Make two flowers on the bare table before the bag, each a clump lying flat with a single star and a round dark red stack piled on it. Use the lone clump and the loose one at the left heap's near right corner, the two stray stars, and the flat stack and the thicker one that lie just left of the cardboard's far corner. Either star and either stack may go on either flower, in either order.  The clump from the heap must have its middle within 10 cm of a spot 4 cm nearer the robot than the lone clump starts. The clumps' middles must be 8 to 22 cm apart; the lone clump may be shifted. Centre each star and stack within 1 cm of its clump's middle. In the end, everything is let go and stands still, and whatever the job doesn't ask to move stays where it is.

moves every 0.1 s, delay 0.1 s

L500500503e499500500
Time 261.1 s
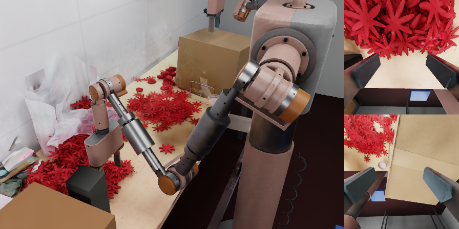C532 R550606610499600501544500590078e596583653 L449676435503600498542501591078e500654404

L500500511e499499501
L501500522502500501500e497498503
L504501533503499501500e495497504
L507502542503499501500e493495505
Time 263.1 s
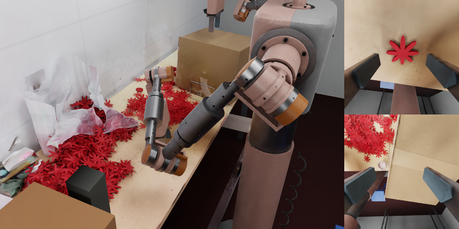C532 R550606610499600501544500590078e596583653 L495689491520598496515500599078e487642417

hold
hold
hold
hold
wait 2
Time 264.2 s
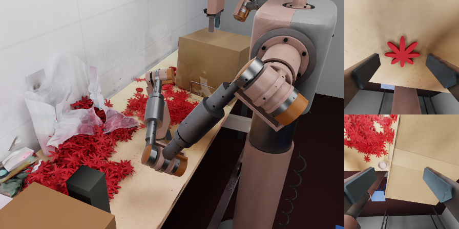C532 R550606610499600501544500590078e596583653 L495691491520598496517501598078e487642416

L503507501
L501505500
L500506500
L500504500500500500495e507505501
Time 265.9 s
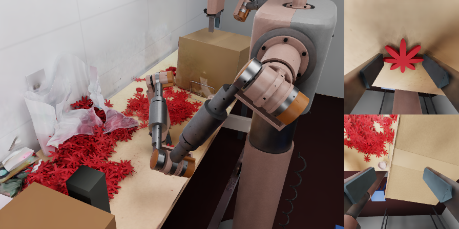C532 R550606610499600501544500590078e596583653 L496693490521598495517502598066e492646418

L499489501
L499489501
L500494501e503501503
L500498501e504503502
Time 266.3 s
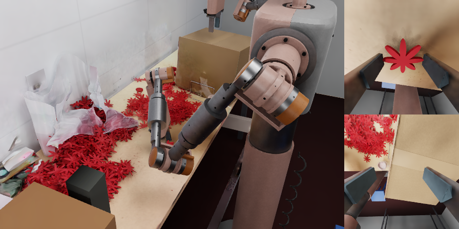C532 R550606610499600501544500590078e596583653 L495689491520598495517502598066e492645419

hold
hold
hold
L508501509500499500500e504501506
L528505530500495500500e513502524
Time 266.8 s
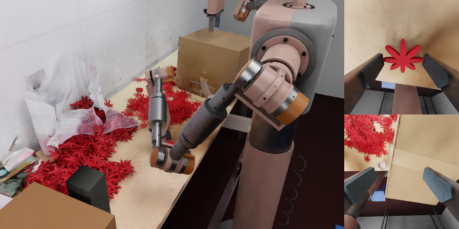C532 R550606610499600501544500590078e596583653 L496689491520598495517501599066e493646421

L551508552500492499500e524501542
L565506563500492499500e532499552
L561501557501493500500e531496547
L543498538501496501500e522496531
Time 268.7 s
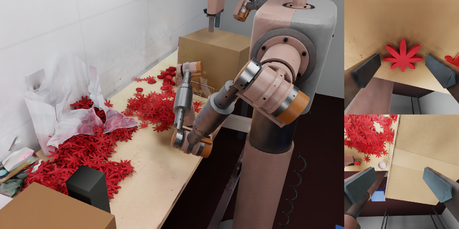C532 R550606610499600501544500590078e596583653 L524694519521598499502501600076e507646441

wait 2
L500495500
L500491500
L500490500
L500489500
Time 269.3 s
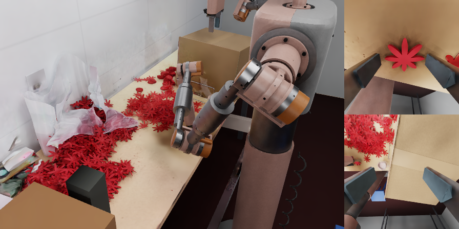C532 R550606610499600501544500590078e596583653 L523693518520598498502501600076e507645441

L500489500
L500489501
L500489501
L500488500
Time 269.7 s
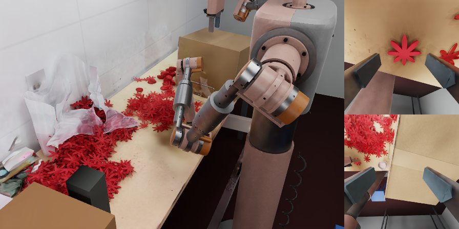C532 R550606610499600501544500590078e596583653 L524689518520598498502501600076e507644443

L500493500
L500498500
hold
hold
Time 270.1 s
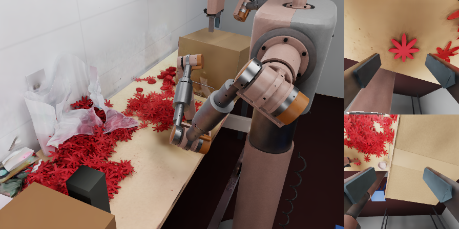C532 R550606610499600501544500590078e596583653 L524686518520598499502501600076e506644443

L495499499e500501498
L482497495503501501500e500505492
L466496488505502504500e500511484
L450495479506502506500e501515478
L437494467506501508500e502518472
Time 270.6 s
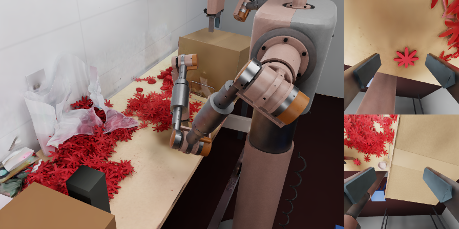C532 R550606610499600501544500590078e596583653 L514685515517599503506496600076e506646439

L428494452504500510500e503519467
L425494439502498511500e504518465
L428494428500496511500e506518465
L436494421498495511500e507516466
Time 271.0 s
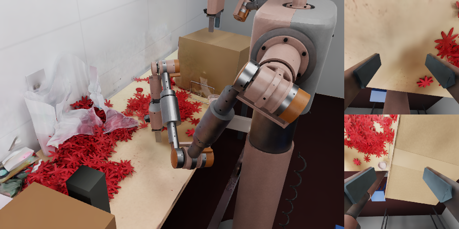C532 R550606610499600501544500590078e596583653 L484682494502600508509492599076e508654426

L448493420496495510500e507513468
L460493425495495508500e506510473
L473494441495495506500e505507480
L486497464497496503500e503504488
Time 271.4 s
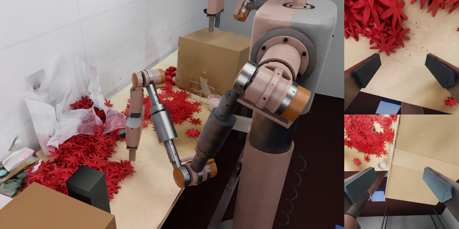C532 R550606610499600501544500590078e596583653 L464679463488599502504499600076e510659414

L495499486e501502495
L499500496
hold
hold
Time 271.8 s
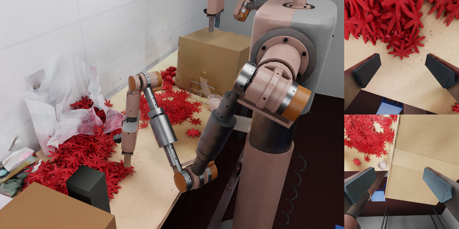C532 R550606610499600501544500590078e596583653 L461678457487599500502500600076e511660411

hold
L499507500e503502496
L497521498e508506489
L497524497e509507487
L500514497e505504493
L500504499
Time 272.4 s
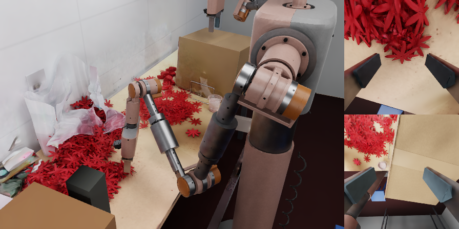C532 R550606610499600501544500590078e596583653 L461685457487599500502500600076e513661409

hold
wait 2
L500505500
L499510500
L499512499
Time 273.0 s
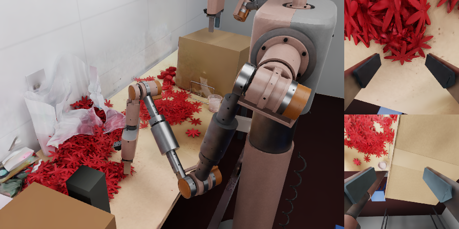C532 R550606610499600501544500590078e596583653 L460686457486599500502500600076e514662407

L500511499
L501507499e497500490
L500505500e495499490
L499506499
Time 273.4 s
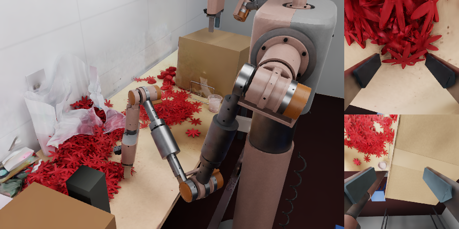C532 R550606610499600501544500590078e596583653 L460690456487599500502500600076e514662405

L500504500500500500495
L501502500500500500495
L501501500500500500494
L500500500500500500494
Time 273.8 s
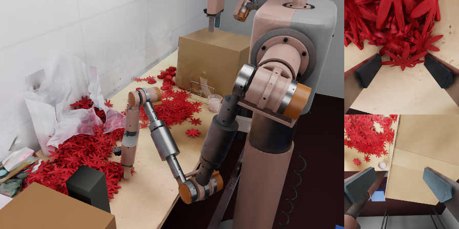C532 R550606610499600501544500590078e596583653 L460691456486599500502500600071e514662403

L500500500500500500494
L500500500500500500495
L500500500500500500495
L500495500500500500507
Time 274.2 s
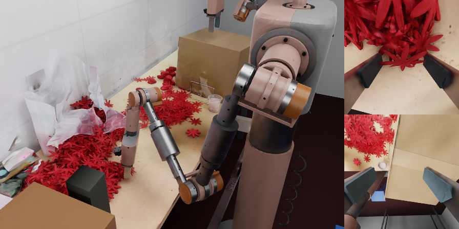C532 R550606610499600501544500590078e596583653 L460691456486599500502500600069e514662404

L500491500
L500490500
L500489500
L500489500
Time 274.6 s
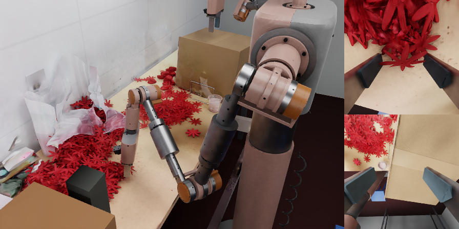C532 R550606610499600501544500590078e596583653 L460689455487599500502501600069e513662404

L499489501e490495499
L500489501e489495499
L499489500
L500493500
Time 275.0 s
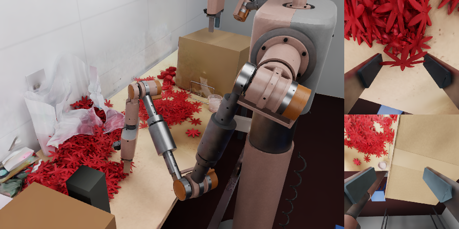C532 R550606610499600501544500590078e596583653 L460684456487599500502500600069e510660405

L500498500
hold
hold
L504502507501499498500e500499504
L516509523502499493500e499498511
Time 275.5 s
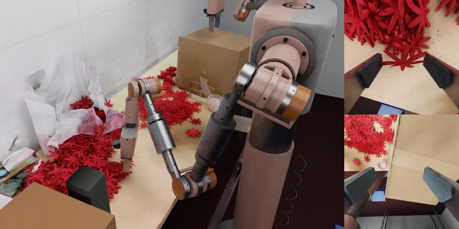C532 R550606610499600501544500590078e596583653 L460683456487599500501500600069e509660406

L532516543504498486500e499496519
L548519559506497480500e499495527
L560517565505497476500e500493531
L568511565503496473500e499491533
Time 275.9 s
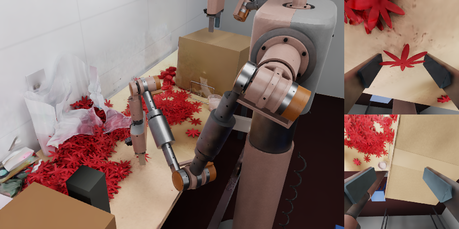C532 R550606610499600501544500590078e596583653 L476690475509599506495494600069e509658413

L571504559500495473500e500490533
L565499547498496476500e501491529
L552495535497497481500e501492523
L532495521498498489500e500494514
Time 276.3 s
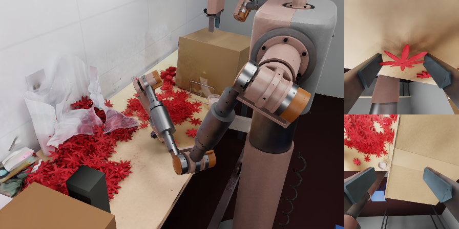C532 R550606610499600501544500590078e596583653 L503691497544590508485499599069e509655425

L512497508500500496500e500498506
L502499502
hold
hold
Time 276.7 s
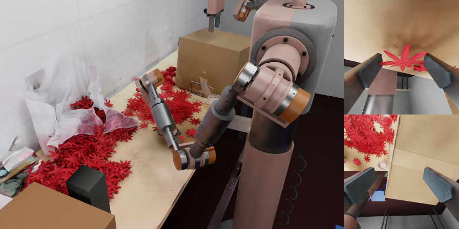C532 R550606610499600501544500590078e596583653 L509690500549587507485501599069e509654428

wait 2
L500505500
L500509500
L501506499e486497489
L500505499e481495487
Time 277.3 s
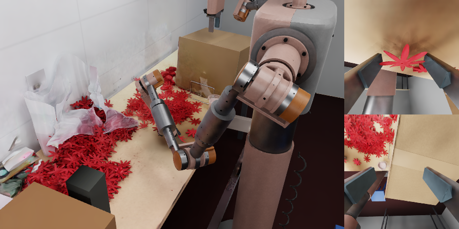C532 R550606610499600501544500590078e596583653 L509692501550586508485500599069e509654427

L498507498
L499505499499500500514
L500502500499500500509e495498498
Le496498497
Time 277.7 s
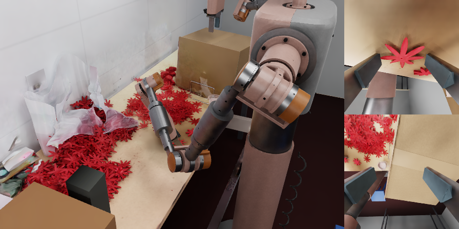C532 R550606610499600501544500590078e596583653 L509694500550586507484501599076e505653424

hold
hold
hold
L501496500
L500491500
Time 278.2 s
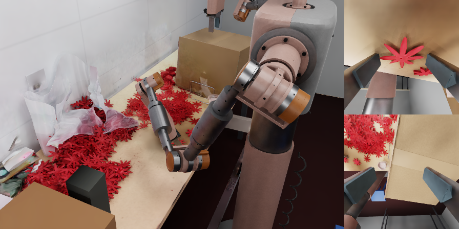C532 R550606610499600501544500590078e596583653 L509694500550587507485501599078e503652424

L500489500e487493495
L500489500e483492493
L499490499
L499490500
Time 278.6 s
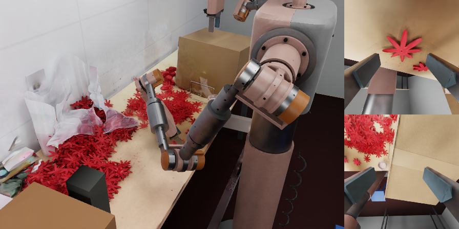C532 R550606610499600501544500590078e596583653 L509689500550586507484501599078e500650423

L500489500
L500489500e486492495
L499494500e487492494
L498498499
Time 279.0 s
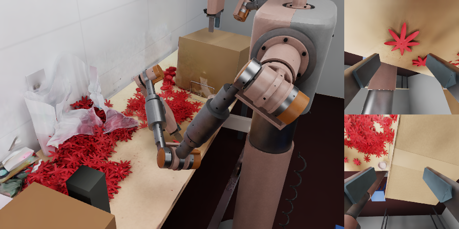C532 R550606610499600501544500590078e596583653 L509685501550586507484501599078e497648422

hold
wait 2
L489499491499497502500e496500490
L464493467497489507500e486499468
L439484440496482512500e477496443
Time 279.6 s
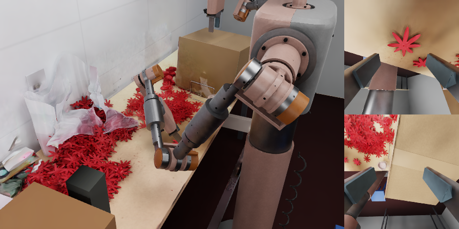C532 R550606610499600501544500590078e596583653 L506684497547588508481502598078e494647418

L428476423495479516500e474490429
L438473426495481516500e478486435
L459480447497487511500e486488454
L483491477499495505500e495494480
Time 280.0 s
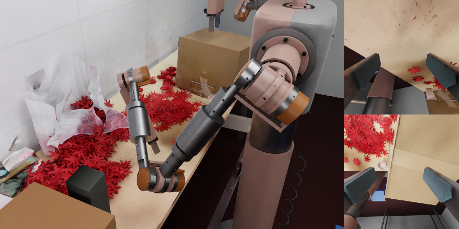C532 R550606610499600501544500590078e596583653 L480675470526596512454501589078e486644396

L497498495
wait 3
R499500500e499500500
R495499499499502500500e497499499
R490498499498504499500e494498497
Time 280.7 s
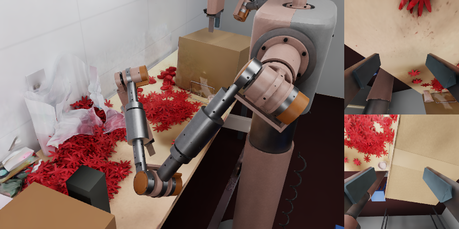C532 R549606610499600501544500590078e595583652 L477674466523597512452501588078e484643391

R484498498497505498500e490498495
R479497497496507498500e487497493
R475497497496509498500e485496492
R471497497495510497500e482495490
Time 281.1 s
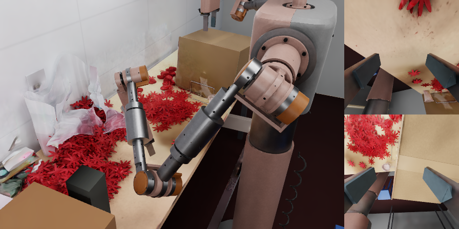C532 R543605610502600496552502585078e591582650 L477674466523597512452501588078e484643391

R468497496495511496500e480493488
R466497495495512496500e478492487
R464498495495513495500e477491485
R463499495495515494500e476490483
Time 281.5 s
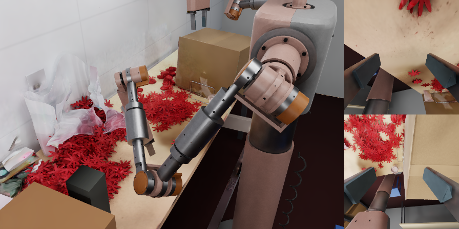C532 R530604608506599489566505575078e583579646 L477674466523597512452501588078e484643391

R463500494495515493500e475488481
R463502494496516493500e475487479
R465503495497517493500e476486478
R466504494498517492500e475484476
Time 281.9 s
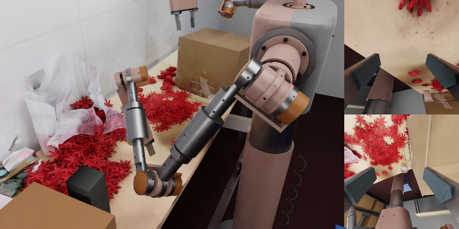C532 R514605606512597480582502557078e573574638 L477674466523597512452501588078e484643391

R469505494499517491500e476483474
R471506494499517491500e476482472
R475507495500517491500e478482471
R479508495502517490500e479482470
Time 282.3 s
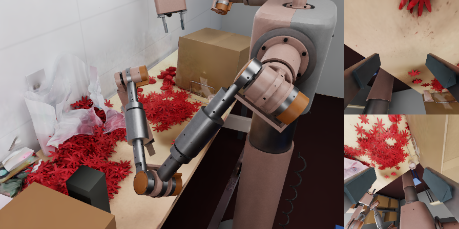C532 R502607604518595474593491535078e563567627 L477674466523597512452501588078e484643391

R483508496502517491500e481481469
R486508496503517491500e483481469
R490508497504517491500e485481468
R495508498504517491500e487482469
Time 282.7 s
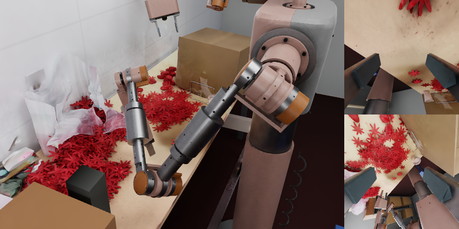C532 R495611603525593472597477510078e556560615 L477674466523597512452501588078e484643391

R498507498505515492500e489483469
R501506500506515492500e490484469
R503505501506514493500e491484468
R505504501505513494500e492483467
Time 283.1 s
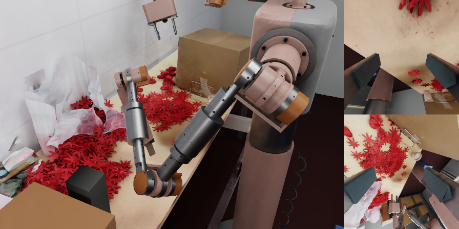C532 R495614604529592474593466485078e551554604 L477674466523597512452501588078e484643391

R507503494503512494500e493485470
R508502498504511494500e495490475
R508501502504510495500e496492480
R508501503505508496500e498492483
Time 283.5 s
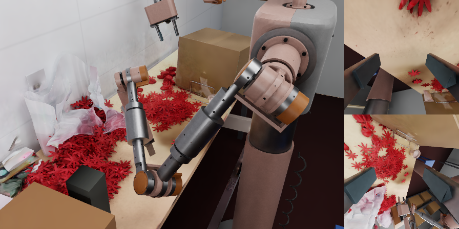C532 R497615603532591473586460468078e549548593 L477674466523597512452501588078e484643391

R507500501504506497500e499492486
R505500499502504498500e499495490
R503500500e499498494
Re500500498
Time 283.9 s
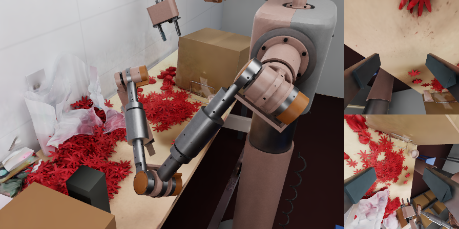C532 R500615603534591475581458459078e548546588 L477674466523597512452501588078e484643391

hold
hold
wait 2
R498500500500501501500e500499501
R494501501499503504500e502496501
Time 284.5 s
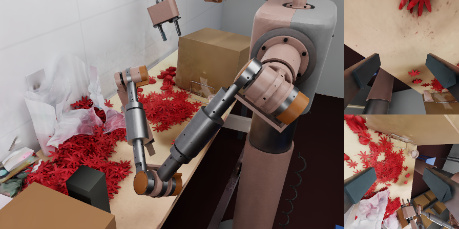C532 R500615603534591475581458459078e549545588 L477674466523597512452501588078e484643391

R489501502497506507500e503492500
R484501503495509510500e504489500
R480501504494511513500e506485500
R479502503494514514500e509480499
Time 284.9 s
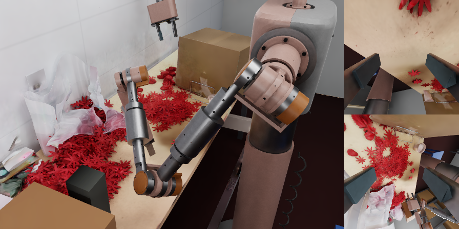C532 R494616604520593468581466452078e550541588 L477674466523597512452501588078e484643391

R478503502494516515500e511477498
R479505500493517515500e512476498
R481507496493518514500e514475498
R487510492493518512500e515475497
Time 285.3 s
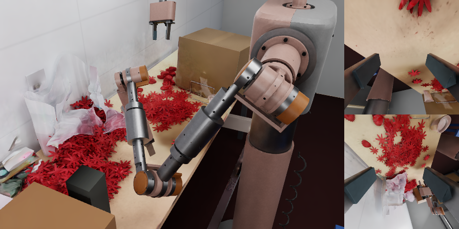C532 R485618606491591459574479436078e554532587 L477674466523597512452501588078e484643391

R493514486493518509500e516474495
R499518479494518507500e517474494
R507521471495516504500e519474493
R516523463496514502500e520474492
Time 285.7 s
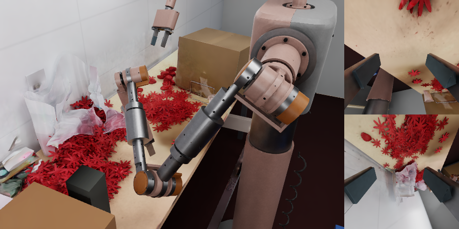C532 R482625600468585458557482420078e561522585 L477674466523597512452501588078e484643391

R524524458498511500500e520476492
R532524453499509497500e520477492
R538523451500507495500e519479492
R541521453502504495500e518482491
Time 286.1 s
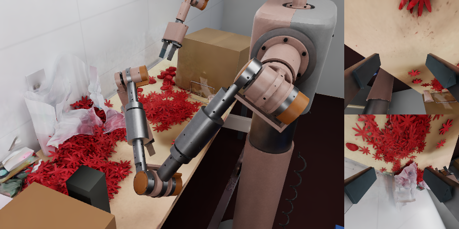C532 R493635583463585462543480412078e569512582 L477674466523597512452501588078e484643391

R544519456503502495500e517484492
R545516460503500495500e515486492
R542512466503499495500e513488493
R535509474504499496500e511491494
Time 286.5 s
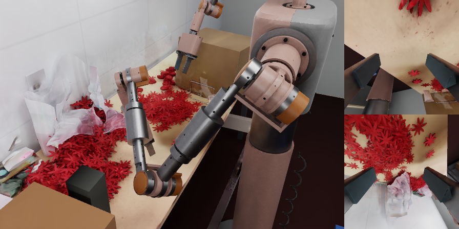C532 R511643567469589467539481410078e575506579 L477674466523597512452501588078e484643391

R526506482503499497500e508493496
R516503489e505496498
R506501496e502499499
hold
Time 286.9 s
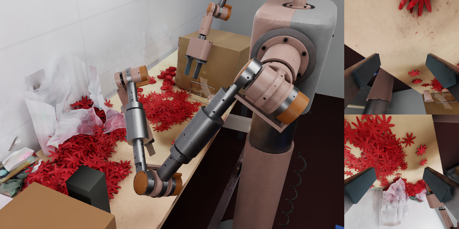C532 R520645560472591470540482410078e578504577 L477674466523597512452501588078e484643391

hold
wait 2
R499502499e498501500
R497510497501501499500e493506503
R495521494502503499500e486513508
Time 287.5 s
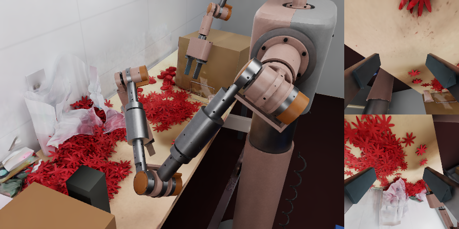C532 R520646560472591471539483410078e577505578 L477674466523597512452501588078e484643391

R493530490503504498500e479521513
R494537487503506497500e475528516
R494542484504506497500e471534518
R498544481503509495500e471539518
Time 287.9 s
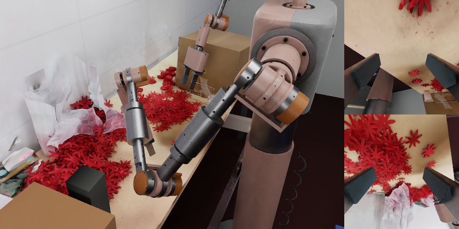C532 R517659557473594478532487406078e569513582 L477674466523597512452501588078e484643391

R500544479504508495500e471544518
R505542480504510494500e473547517
R509539480504510494500e476548516
R513536481504510493500e479549514
